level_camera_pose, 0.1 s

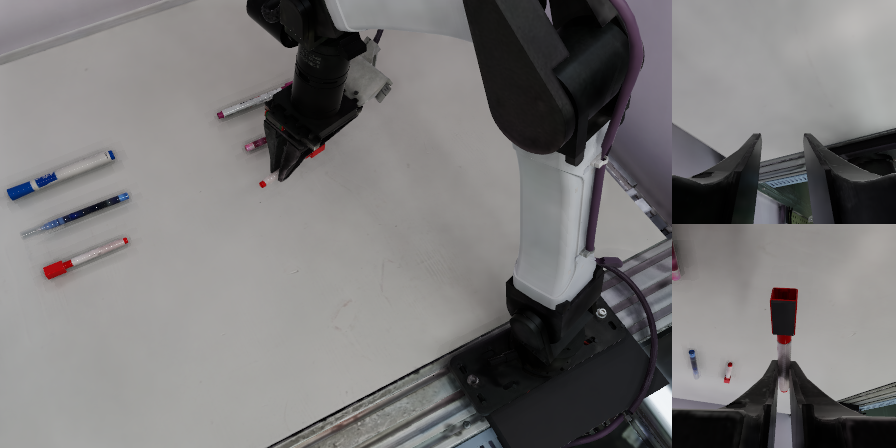R -65 635 454, -17 98 -7, 72 7 -69, 9. L -468 615 141, -2 100 1, 100 2 -1, 34. Camera 718, 0 86 50, 100 0 0
R484659363483598493572507431009 L383654285498600501600502499034

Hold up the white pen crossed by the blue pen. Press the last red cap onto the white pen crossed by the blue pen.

R487664371498600498553500415000 L384654284500600499600500500034
